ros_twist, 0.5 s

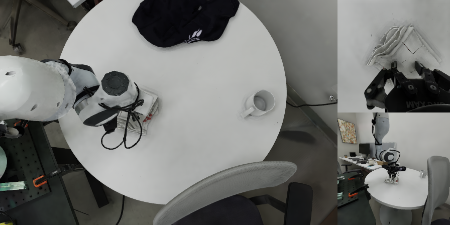R 504 12 27, 0 0 -100, -1 100 0, 51. Camera 547 -225 1065, 7 16 -99, 92 -39 0

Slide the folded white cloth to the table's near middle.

twist: {linear: {x: -0.005, y: -0.002, z: 0.128}, angular: {x: 0.00, y: 0.00, z: 0.00}}
gripper: {position: 0.084}
